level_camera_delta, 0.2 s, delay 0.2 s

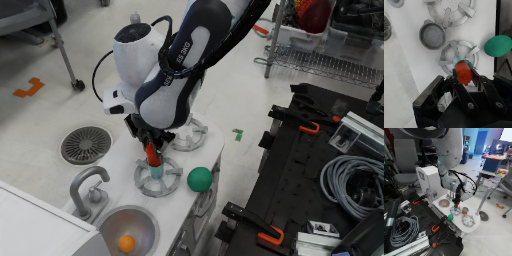R -101 703 535, 2 100 -3, 82 -4 -57, 35. Camera 820, 0 76 65, 100 0 0

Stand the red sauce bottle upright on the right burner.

R503461498499500499465
